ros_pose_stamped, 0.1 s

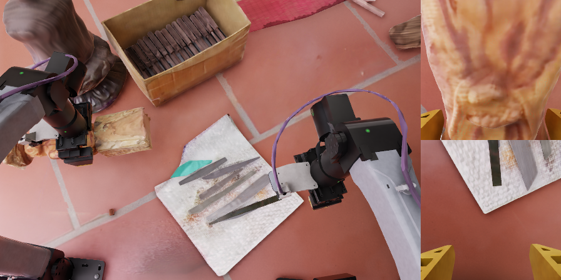R 224 -237 150, -3 5 -100, 95 32 -2, 57. L 293 271 113, 0 1 -100, 97 24 0, 79. Camera 49 -37 793, 37 2 -93, 9 -100 1
right_pose: {position: {x: 0.2243, y: -0.2373, z: 0.1501}, orientation: {x: -0.581, y: -0.813, z: -0.012, w: 0.029}}
right_gripper: {position: 0.0573}
left_pose: {position: {x: 0.2930, y: 0.2713, z: 0.1129}, orientation: {x: -0.615, y: -0.789, z: -0.005, w: 0.002}}
left_gripper: {position: 0.0786}

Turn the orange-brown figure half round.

right_pose: {position: {x: 0.2243, y: -0.2372, z: 0.1501}, orientation: {x: -0.581, y: -0.813, z: -0.012, w: 0.029}}
right_gripper: {position: 0.0577}
left_pose: {position: {x: 0.2917, y: 0.2701, z: 0.1100}, orientation: {x: -0.615, y: -0.789, z: -0.001, w: 0.007}}
left_gripper: {position: 0.0381}
